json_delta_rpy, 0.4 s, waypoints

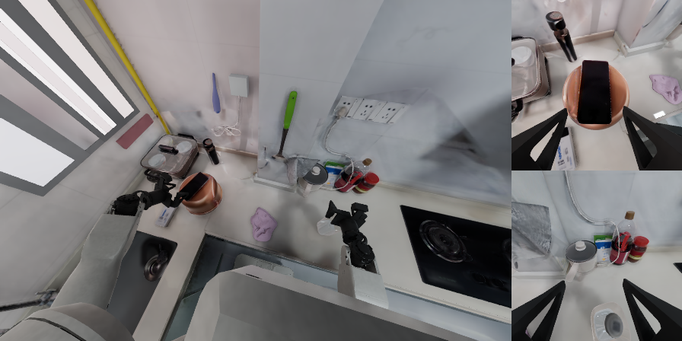R 447 -240 487, 93 1 -36, -1 -100 -3, 89. L 341 505 469, 69 -23 -69, -31 -95 1, 88. Base. Head 14 57. Camera 143 75 1102, 53 14 -84, 25 -97 0

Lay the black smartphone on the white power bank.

{"right": {"position": {"x": 0.0, "y": 0.0, "z": -0.2}}, "left": {"position": {"x": 21.8, "y": -2.8, "z": -6.3}, "rotation": {"roll": 0.6, "pitch": -0.8, "yaw": -0.5}, "grip": 1.00}, "head": {"pan": -0.1, "tilt": 0.0}}
